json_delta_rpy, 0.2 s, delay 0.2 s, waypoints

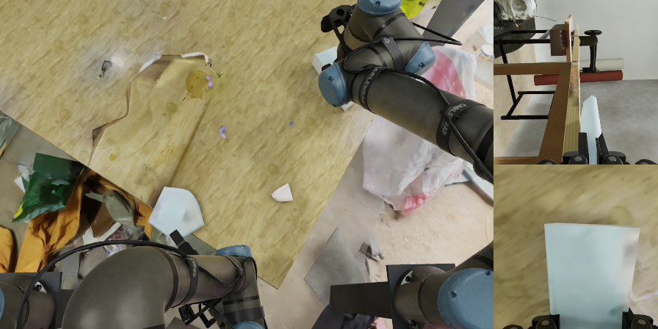R 548 -289 34, 0 0 -100, 48 -88 0, 48. L 153 118 10, 80 60 0, 0 0 100, 9. Camera 24 15 1018, 28 -6 -96, -2 -100 6

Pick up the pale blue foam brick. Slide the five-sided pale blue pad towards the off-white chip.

{"right": {"position": {"x": 0.4, "y": 0.5, "z": 0.0}, "rotation": {"roll": 0.0, "pitch": -0.1, "yaw": -0.2}, "grip": 0.09}, "left": {"position": {"x": -0.5, "y": -0.4, "z": -0.6}, "rotation": {"roll": 0.3, "pitch": -0.5, "yaw": -0.3}, "grip": 0.00}}
